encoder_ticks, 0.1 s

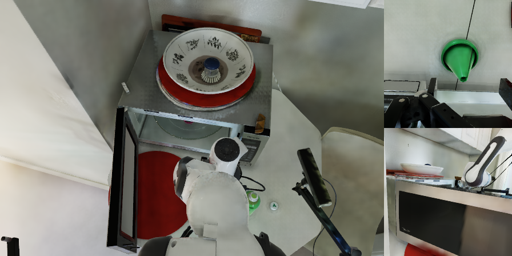R joints -6 26 -8 -128 12 168 -10, 586 -159 99, 24 -6 -97, 26 96 1, 76. Camera 226 -11 1039, 50 -6 -86, -13 -99 0
1977,2348,1958,595,2185,3963,1938,76

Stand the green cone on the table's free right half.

1956,2426,1982,629,2200,4011,1925,76
